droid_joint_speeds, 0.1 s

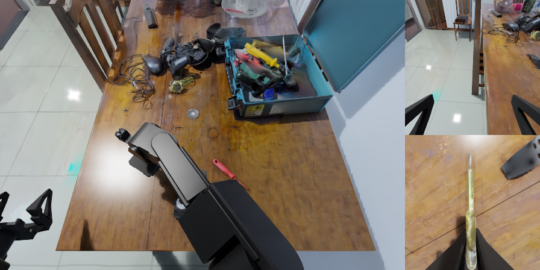R joints -50 8 54 -50 -39 24 74, 654 -49 39, 9 11 -99, 83 -56 1, 11. L joints -4 -4 2 105 5 0 -31, 557 230 115, 94 1 -35, 2 -100 1, 99. Torso joints 20. Base. Camera 421 -180 611, 49 -2 -87, -5 -100 0

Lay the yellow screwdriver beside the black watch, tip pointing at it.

[0.10, 0.36, -0.04, -0.32, -0.13, 0.30, 0.03, 1.00, 0.00, 0.00, 0.00, 0.00, 0.00, 0.00, 0.00, 0.01, 0.000, 0.000, 0.000, 0.00]
